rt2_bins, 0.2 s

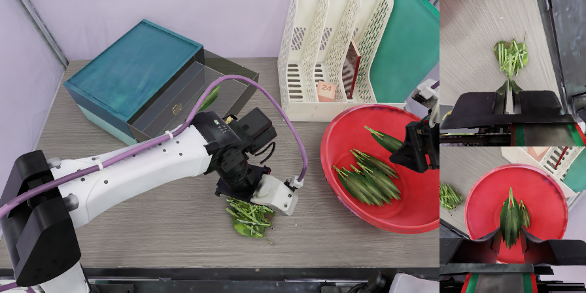R 286 -378 181, 55 39 -74, 56 -83 -2, 43. L 211 -32 111, -15 -38 -91, -89 45 -5, 6. Camera -7 4 707, 50 2 -86, 1 -100 -2

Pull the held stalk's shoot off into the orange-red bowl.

0 127 124 113 128 129 128 147 126 126 122 127 129 127 251
